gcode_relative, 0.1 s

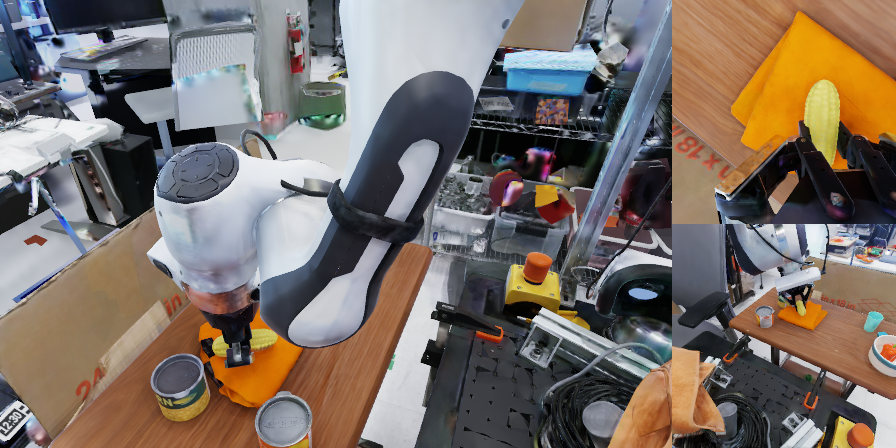R 598 77 37, 18 -24 -95, -59 75 -30, 29. Camera 290 406 531, 36 -75 -56, -90 -44 0

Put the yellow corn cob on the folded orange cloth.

G91 G1 X0.0 Y-0.3 Z0.3 A0.0 B0.0 C0.0 S10.2
